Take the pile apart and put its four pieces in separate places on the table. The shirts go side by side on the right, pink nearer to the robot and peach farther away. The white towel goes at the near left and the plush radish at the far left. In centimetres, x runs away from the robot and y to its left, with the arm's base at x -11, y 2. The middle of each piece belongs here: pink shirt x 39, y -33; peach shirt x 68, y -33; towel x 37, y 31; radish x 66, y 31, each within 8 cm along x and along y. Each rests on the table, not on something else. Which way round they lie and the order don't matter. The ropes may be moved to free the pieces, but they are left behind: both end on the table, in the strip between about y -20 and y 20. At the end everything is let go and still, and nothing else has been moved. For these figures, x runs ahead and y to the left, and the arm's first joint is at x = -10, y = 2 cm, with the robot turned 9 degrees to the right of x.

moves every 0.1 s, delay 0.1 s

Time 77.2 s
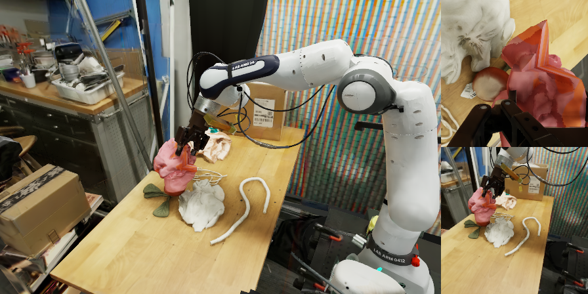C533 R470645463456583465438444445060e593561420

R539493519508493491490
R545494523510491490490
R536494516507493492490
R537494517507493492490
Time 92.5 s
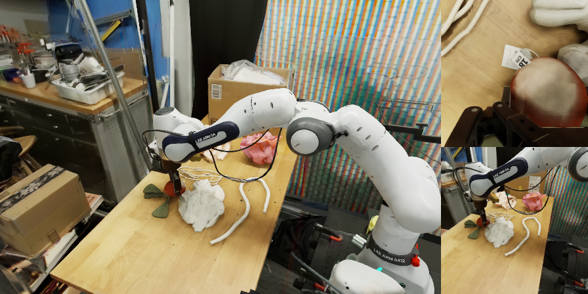C533 R455689468500600499534499406069e564594426

R498505502501499500460
R498505502501499500460
R498505501501499500460
R498505501
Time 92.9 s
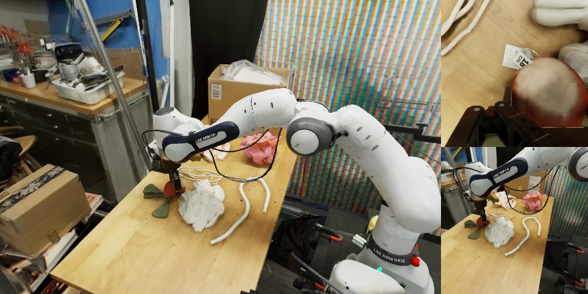C533 R455689468500600499534499406069e564594425

R498505501
R499505501
R499504501
R499504501
R499504501
R499504501
R499504501
R499504501
R499504501
R499504501
R499504501
R498489499
R498473496
R498459494
R499446491
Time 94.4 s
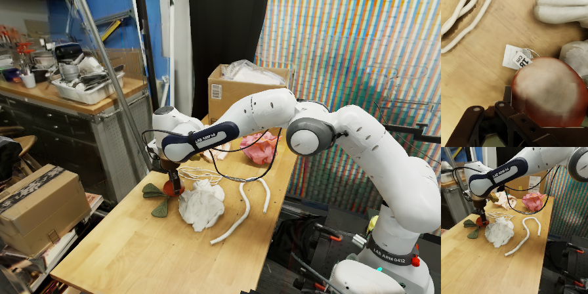C533 R454687468499600500535501406069e564593425

R504452491
R507463492
R509477494499501497490
R509486495499501497490
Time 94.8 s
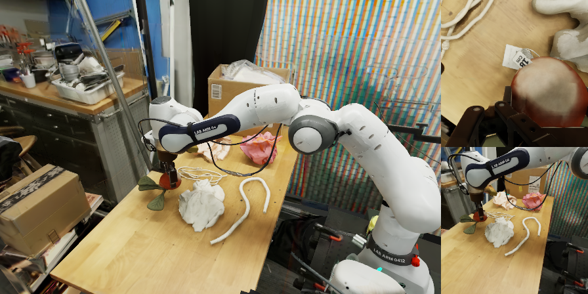C533 R452678467498600501536502407069e565592424

R509489496499501497490
R508489496499501497490
R506489497
R504490498
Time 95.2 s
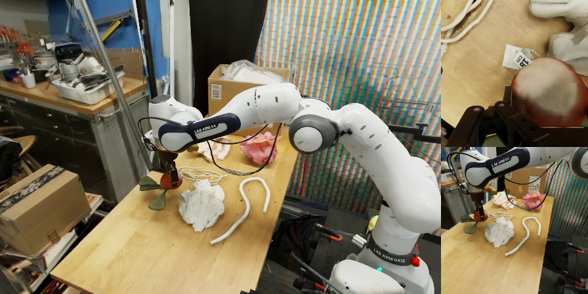C533 R454677466500600500536500407069e565591424

R502493499
R501497499
hold
R500502500
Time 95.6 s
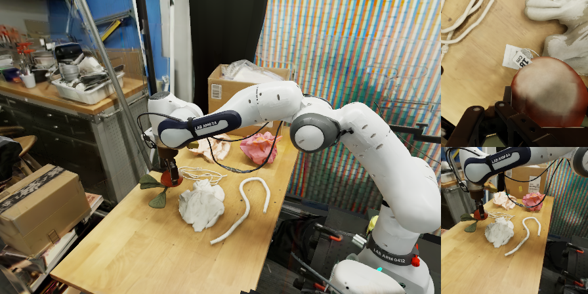C533 R454674465501600500536500407069e565590424

R500503500
R500503500
R500503500
R500502500
